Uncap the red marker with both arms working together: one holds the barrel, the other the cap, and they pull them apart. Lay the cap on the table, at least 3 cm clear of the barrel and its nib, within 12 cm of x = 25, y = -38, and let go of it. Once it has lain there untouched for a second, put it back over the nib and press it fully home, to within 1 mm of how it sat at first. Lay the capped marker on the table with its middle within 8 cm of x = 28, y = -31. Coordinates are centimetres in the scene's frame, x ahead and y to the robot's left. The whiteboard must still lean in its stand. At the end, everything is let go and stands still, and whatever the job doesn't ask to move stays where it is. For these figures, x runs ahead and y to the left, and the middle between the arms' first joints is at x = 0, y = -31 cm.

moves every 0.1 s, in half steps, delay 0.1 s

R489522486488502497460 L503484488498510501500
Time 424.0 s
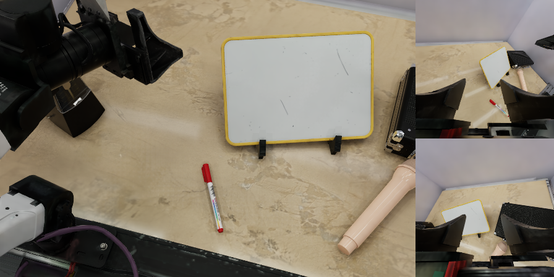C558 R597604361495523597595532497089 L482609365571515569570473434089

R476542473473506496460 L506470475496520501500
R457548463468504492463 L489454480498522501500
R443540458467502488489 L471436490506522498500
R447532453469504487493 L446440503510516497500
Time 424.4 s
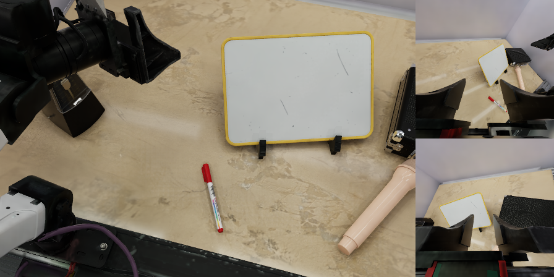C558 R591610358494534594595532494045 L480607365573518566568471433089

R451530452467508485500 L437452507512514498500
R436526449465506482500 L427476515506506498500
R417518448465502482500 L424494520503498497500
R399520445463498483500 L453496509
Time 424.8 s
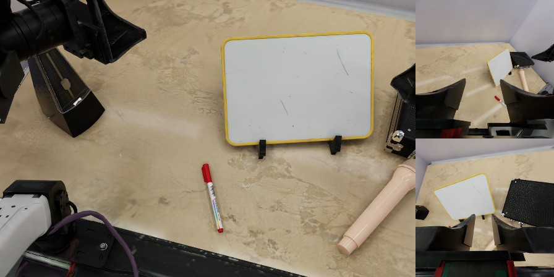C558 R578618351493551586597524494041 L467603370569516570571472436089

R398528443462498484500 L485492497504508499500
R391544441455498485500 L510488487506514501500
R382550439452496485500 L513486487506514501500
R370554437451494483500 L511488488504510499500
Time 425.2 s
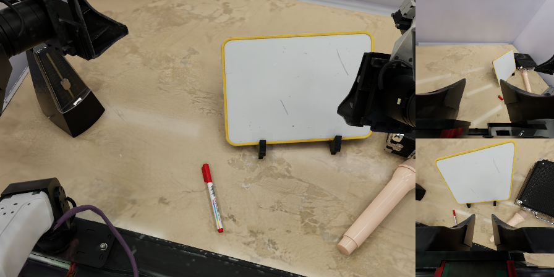C558 R556623341487568572599516502041 L461604372568516572573471438089

R365556437451490483500 L510488490503510500500
R364562440449490482500 L509488492503508500500
R367566443449490482500 L506490495
R373570451452490482500 L503490497
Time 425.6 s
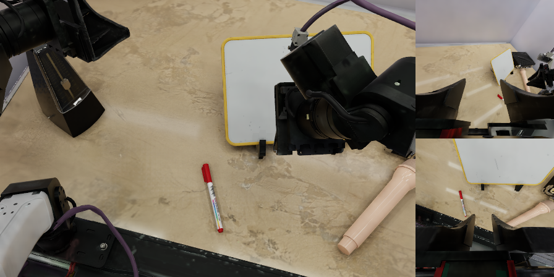C558 R531635332487586549599508512041 L462604371570515569570472435089

R374576452453488484500 L500492500
R385582472462490487500 L498494501
R392586490468492489500
R430580492477496490500
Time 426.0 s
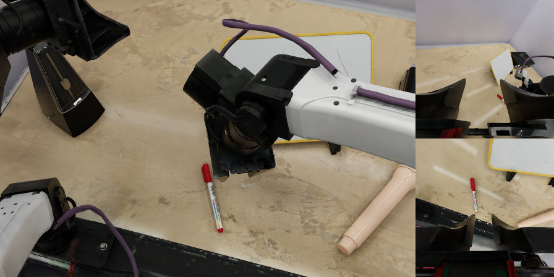C558 R511649327492596527598502520041 L463602370571515569570473434089

R463572489482500491500
R489538486491502495500
R491510495
R493498498
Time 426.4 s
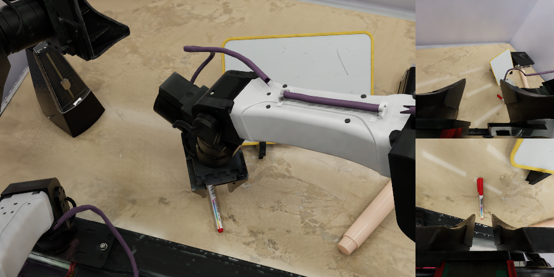C558 R505660325497598518598499521041 L463602370571515569570472434089

R493498498
R495498497
R495498497
R496498498
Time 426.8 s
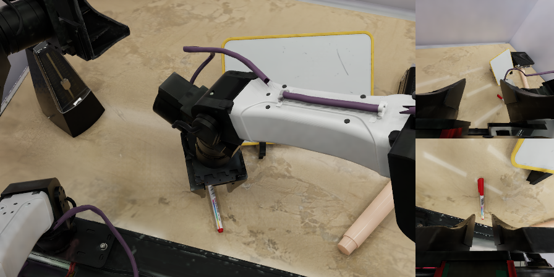C558 R504660325497598518598499521041 L463602370571515569570472434089

hold
hold
hold
hold
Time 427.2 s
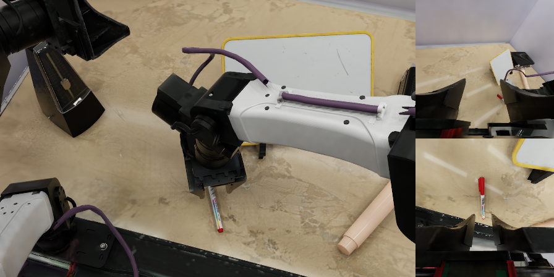C558 R504660325497598518598500520041 L463602370571515569570472434089

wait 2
R500512500
R502528496
R502542496
R503550495499498498500
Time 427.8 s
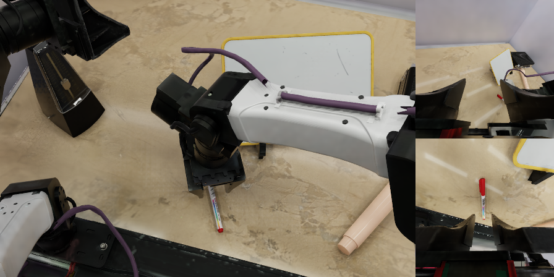C558 R504661325496598518598500520041 L463602370571515569570472434089

R505552493
R505546493
R503538495
R505530496
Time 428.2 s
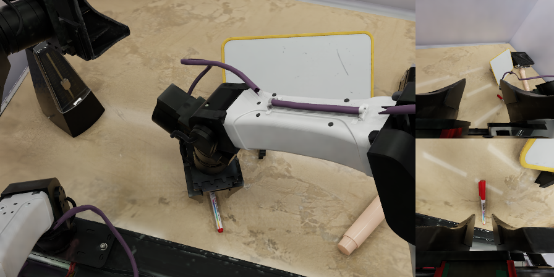C558 R504667325497598518598499520041 L463602370571515569570472434089

R505528496
R506530495
R508528494
R509528492
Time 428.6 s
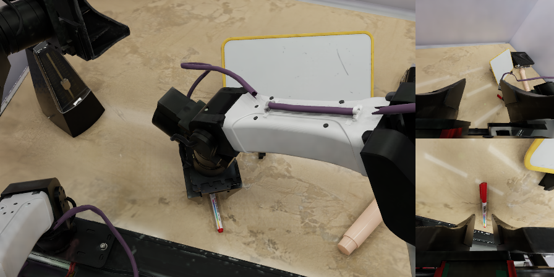C558 R503669325496598518598500520041 L463602370571515569570472434089

R509528492
R509524492
R509520492
R509518492
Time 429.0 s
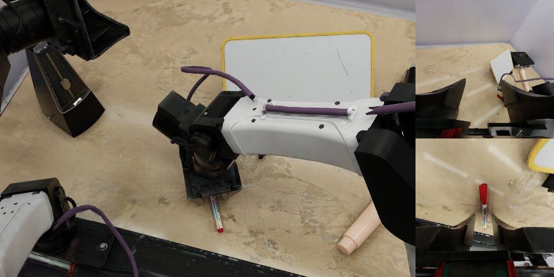C558 R503670325496598518598500520041 L463602370571515569570472434089

R511516491
R511516491
R511516491
R509512492
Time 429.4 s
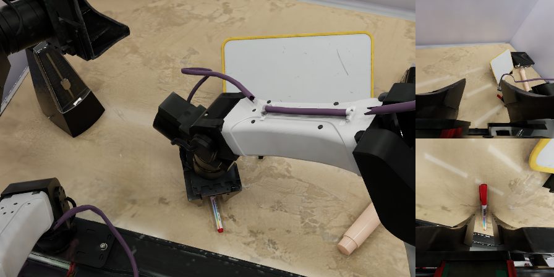C558 R503671325496598518598500520041 L463602370571515569570472434089

R503506497
hold
hold
hold
R502502499500498500460
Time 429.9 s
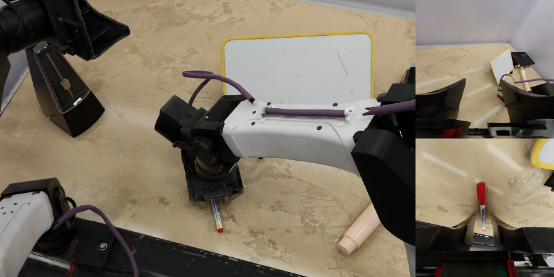C558 R504672325497598518598499520041 L462602371571515569570472434089

R502502499500498500460
R504502499500500500474
R503500500500500500493
R503500500500500500493
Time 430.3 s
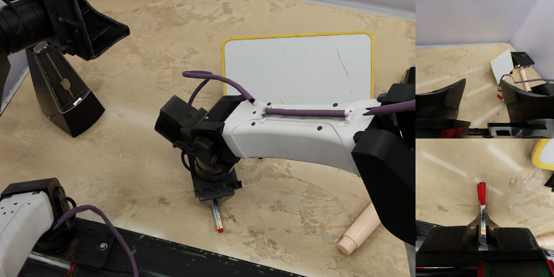C558 R504672325497598518598500521009 L462602371571515569570472434089

R502500499500500500493
R503490495498500501493 L500514497489488499460
R505478491497498503493 L499528496476476496460
R505462491496498511493 L512536483469472497460
R502444490494498518493 L525538470465472495484
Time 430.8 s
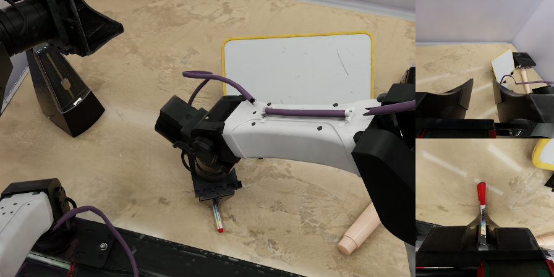C558 R504672324496598518598500521009 L463604371568518571573470438049

R511430488494498525493 L536538461467476493489
R515416493497498531493 L539540459467476493500
R527418496499500534493 L538542462465476492500
R529422497499500534493 L538546464464476493500
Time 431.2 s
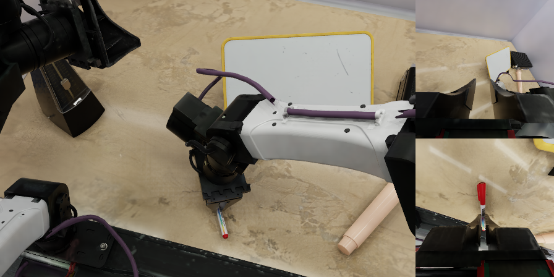C558 R506667320488598513597509522009 L472605363565524572575462445036

R527432496500498536493 L533548468464472493500
R525440493499496534493 L533546471464472493500
R530444489499496537493 L538544467465472492500
R532446489499496537493 L542542466465474492500
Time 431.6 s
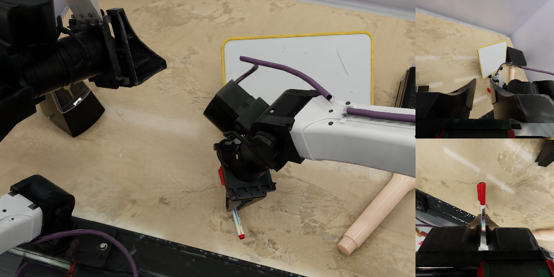C558 R513661318475596510595522521009 L481610355564533569575453453036

R536448487500496538493 L548542464465476492500
R534450485500496538493 L549542466465476492500
R519456492501496533493 L531530481474476493500
R521460491501494533493 L532524479475478492500
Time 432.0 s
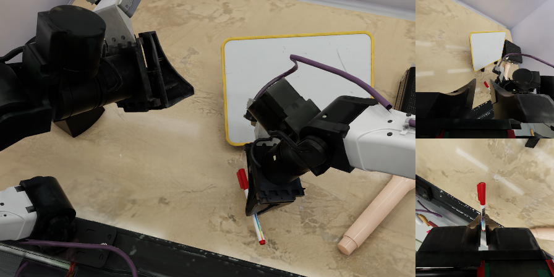C558 R521657314463592508592535518009 L491616346564543564575445462036

R525462490501494533493 L537520476474480490500
R524468488503494529493 L532514479478484492500
R530464486501494530493 L543516471475486492500
R529462485502492534493 L547512470474484490500
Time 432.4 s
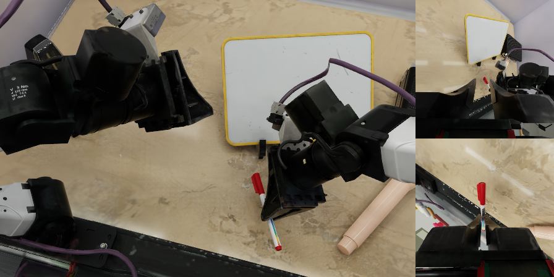C558 R526655311453588505587546517009 L498621341562551560576441472036

R524468488503494529493 L540504476480486491500
R530470483501494530493 L547506470478488489500
R529468479503490533493 L549510471477486490500
R525472483503492529493 L539504479481486489500
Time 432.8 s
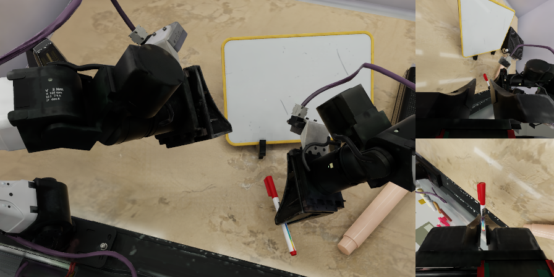C558 R532654309444582504582555516009 L505625335560557555576438481036

R532472482503494529493 L550506470478488489500
R534472478501492530493 L554506472476486489500
R530478476499494524493 L548500480481486489500
R534480478498498522493 L556506473477488488500
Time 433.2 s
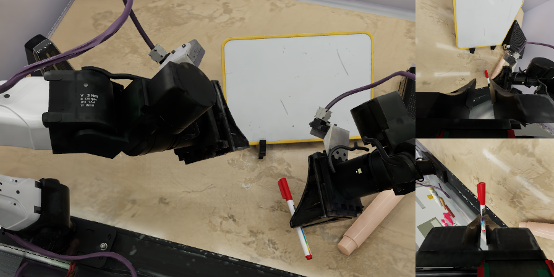C558 R538653307435576505575564515009 L512629329559564550577437491036

R530478476499496524493 L560506472476486486500
R531480481497500525493 L576510467473488486500
R533484487496504521493 L587514461472490484500
R517482486498500517493 L585518465475490484500
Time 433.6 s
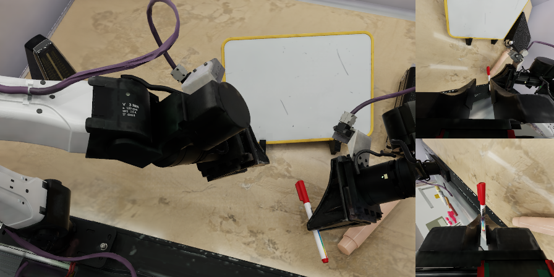C558 R544653306430571506571569512009 L520634325556569545577437501036

R507482487498498514493 L580520469477492485500
R498482488499496511493 L562508478482494487500
R497482490499498511493 L556502483486496486500
R495482491498498510493 L553494486490496485500
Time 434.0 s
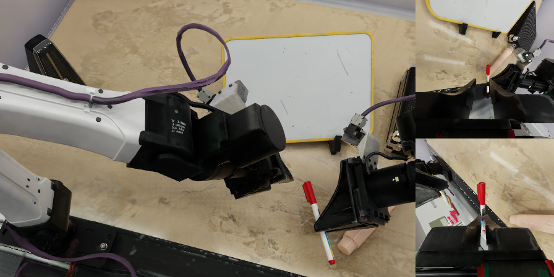C558 R546653306428569506569572511009 L529641321555573540577437509036

R497482493498498510493 L553496486492498486500
R497482493499498508493 L541496487494500489500
R498484494498500507493 L532498492497500493500
R497486497 L525496496497500493500
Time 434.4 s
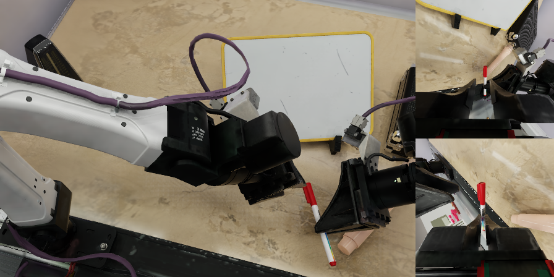C558 R546652305426567505567573511009 L534643319556573539575435512036

R498490501 L523500497498500494500
R499492506 L520504497
R501494507 L520504499497498497500
R501496507 L518504501
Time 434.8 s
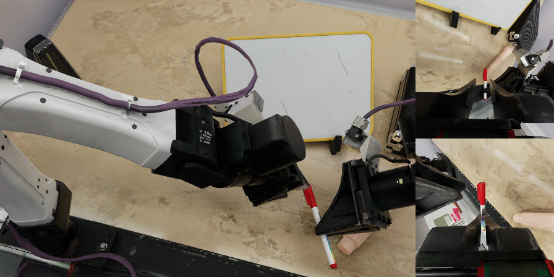C558 R546651304425566504566575510009 L536645319556573539576436512036

R499496508 L517504499
R499496508 L514496499
R501498507 L513492500
R501500504 L510490500
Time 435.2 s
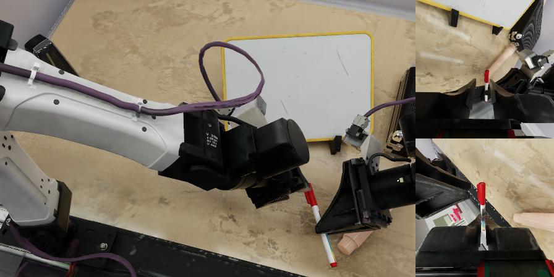C558 R546651304425566505566575510009 L537647319556574539576436512036

L510492500
L510492500
L509492498
L507494499
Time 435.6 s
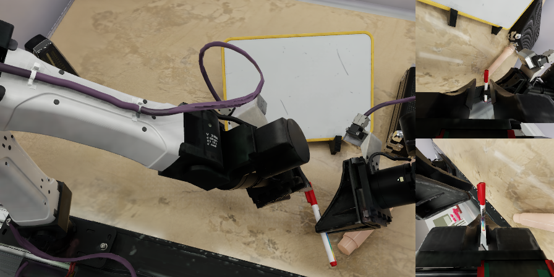C558 R546650304425566505566575511009 L537647319556573539576436512036

L507494499
L504496499
L503496500
hold
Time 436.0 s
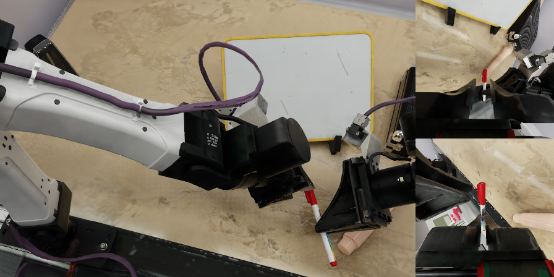C558 R546650304425566505566575511009 L538646319557573538574435513036

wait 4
L508506504501502502500
L519512508501504502500
L529520510
L533524512
L529522517
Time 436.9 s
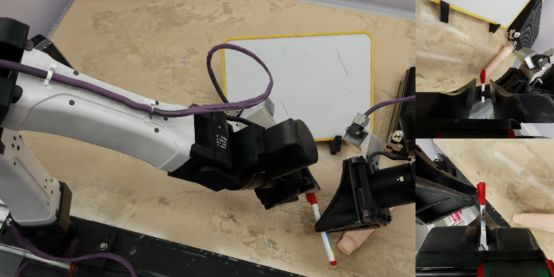C558 R546650305425565505566575511009 L541648319557573537575435513036

L525518521
L521514519
L517512517
L511506514503502500464
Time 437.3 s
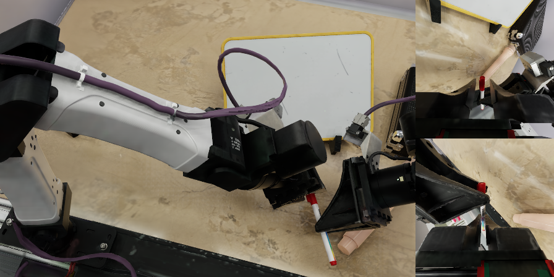C558 R546650305425566505566575511009 L545652321557573537575435513036

L506502511503502500464
L503498510503502500477
L503496510502500499490
L503496510502500499490
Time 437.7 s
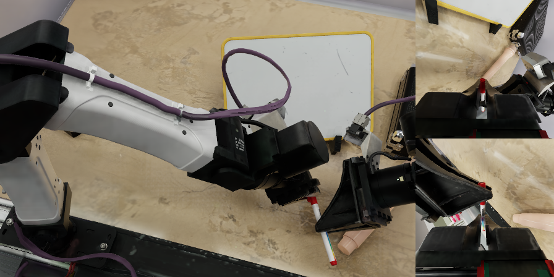C558 R546651305425566505566574511009 L545653321557574537576436511010

L503496510502500499490
R499502483493498501493 L495490522506492498490
R498504468484498500493 L486486537510486500490
R498506450474498500493 L481486553516480500490
R498508437469496499493 L480486567520476502490
R498510437467496501493 L478486572520474502490
R498510427462496500493 L475486581522470502490
R500512420459498500493 L475486590525468503490
R500512413456498499493 L474486595528466503490
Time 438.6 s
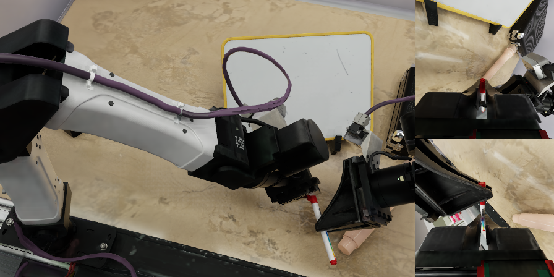C558 R546651305425566505566574511009 L545653322556574538576436511010

R498512414454498501493 L475484590527468502490
R499510434465498498493 L489482547519480498490
R498504453474498500493 L491486527513486500490
R497504458477498500493 L490490526511488501490
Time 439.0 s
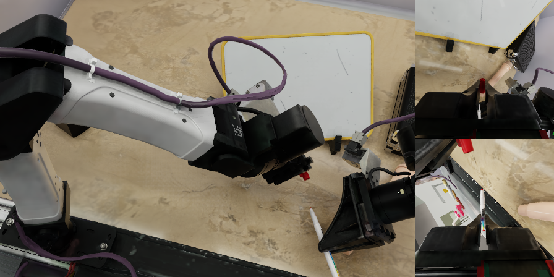C558 R546652297425566496566575501009 L543652333550570551575436515010

R498504456474498500493 L488492527511488501490
R498504456474498500493 L486496527510488502490
R497504461477498500493 L486498524510488502490
R497504464480498501493 L487498518507490502490
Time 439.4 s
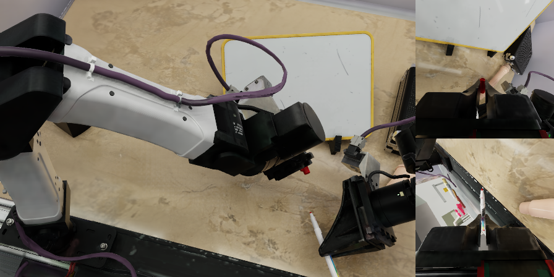C558 R546652295425566494566575499009 L543651335549569554575435515010

R497502467483498501493 L488500514507492502490
R496502470483498501493 L489500512506494501490
R497502471483498501493 L490500510504494502490
R496502473486498501493 L489500509504494502490
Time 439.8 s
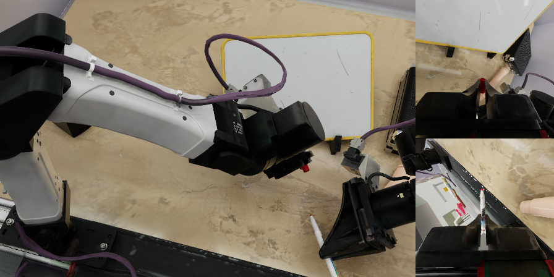C558 R546652294425566492566575498009 L543650336548568555574435515010

R497502474486500501493 L488502507504494502490
R496498483491500502493 L489502506
R497496493 L491504502
R497496500 L492506499
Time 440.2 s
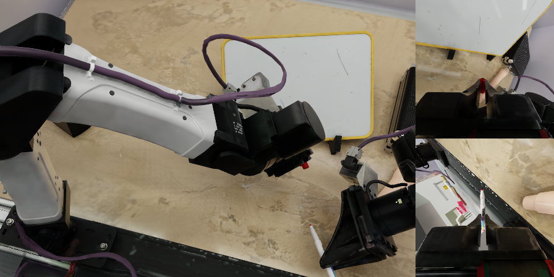C558 R546653291426566488567574494009 L542650338547567558574434516010

R498496501 L493506498
R498496501 L492506496
R500498503 L493506495
L493504495
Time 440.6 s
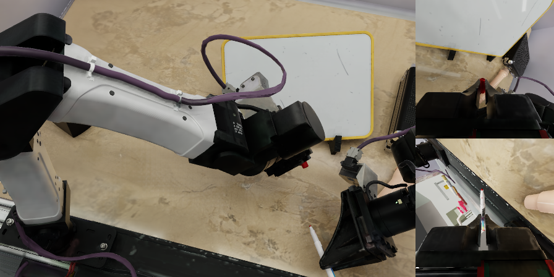C558 R546653291425565487566575493009 L542650338546567558574434516010

L497500497
hold
hold
hold
hold
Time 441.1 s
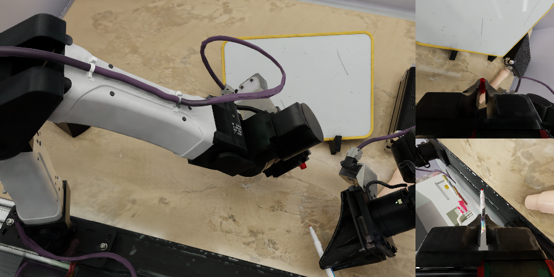C558 R546653290425565487566575493009 L541651338546567558574435516010

hold
L497502497
L497504497
L499502498
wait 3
L480518488493504516490
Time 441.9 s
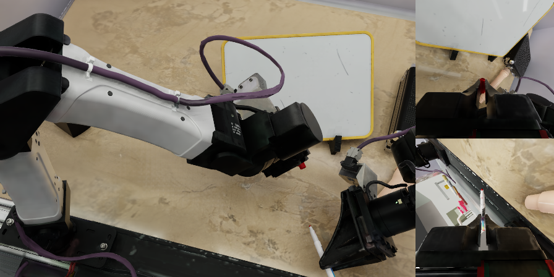C558 R546653290425565487566575493009 L541651338546567558574435516010

L458536477487506531490
L448542470479508545490
L452534466476510547490
L460524466472510548490
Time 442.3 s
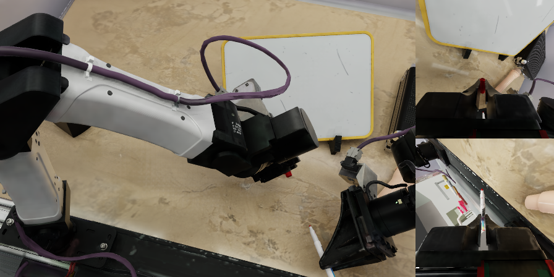C558 R546653290425565487566575493009 L535655335537575554583447517010

L456534464469510553490
L448550464466512563490
L442556467464512567490
L456554474466510563490
